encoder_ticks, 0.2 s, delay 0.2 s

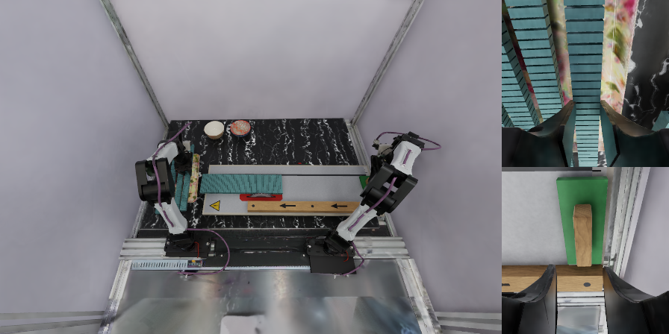R joints -39 106 92 -69 -6 -39, 270 -524 135, 17 0 -99, 2 -100 0, 47. L joints 9 104 71 -44 1 5, 342 365 58, 25 2 -97, 8 -100 0, 26. Camera -219 7 979, 54 3 -84, 3 -100 -2
1604,3259,3098,1261,1978,1603,47,2154,3226,2858,1551,2065,2103,26

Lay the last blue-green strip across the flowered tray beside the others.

1604,3259,3098,1261,1978,1603,48,2156,3222,2862,1561,2060,2100,12
